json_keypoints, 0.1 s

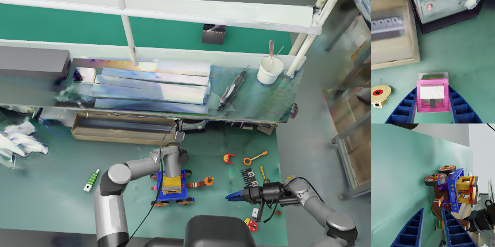R 296 -160 150, -10 86 -50, 12 51 85, 27. L 526 94 103, 49 -6 -87, -13 -99 0, 42. Camera 57 56 1356, 45 1 -89, 6 -100 2
{"right": {"points": [307.6, -263.3, 209.5, 292.9, -171.8, 129.8, 298.3, -148.1, 169.7]}, "left": {"points": [467.7, 101.9, 207.1, 522.3, 63.7, 102.7, 530.5, 124.9, 102.8]}}

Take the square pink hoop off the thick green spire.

{"right": {"points": [307.7, -263.0, 209.8, 292.9, -171.8, 129.6, 298.5, -147.6, 170.2]}, "left": {"points": [468.2, 102.0, 216.7, 524.1, 70.7, 112.4, 530.3, 118.2, 112.5]}}
